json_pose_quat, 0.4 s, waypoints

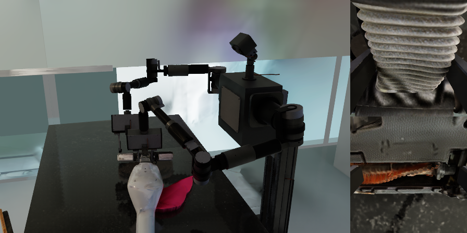R 648 -58 78, 5 32 -95, 99 -14 1, 74. L 588 62 67, -6 -28 -96, 99 -16 -1, 47. Base. Head 0 40. Camera 827 1520 812, -24 -91 -34, -97 25 0
{"right": {"position": [0.648, -0.058, 0.078], "rotation": [0.105, -0.745, -0.647, -0.125], "gripper": 0.074}, "left": {"position": [0.588, 0.062, 0.067], "rotation": [0.091, 0.754, 0.641, -0.114], "gripper": 0.047}, "base": [0.000, 0.000, 0.000], "head": [0.000, 0.699]}

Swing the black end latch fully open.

{"right": {"position": [0.644, -0.088, 0.069], "rotation": [0.147, -0.737, -0.637, -0.173]}, "left": {"gripper": 0.036}}
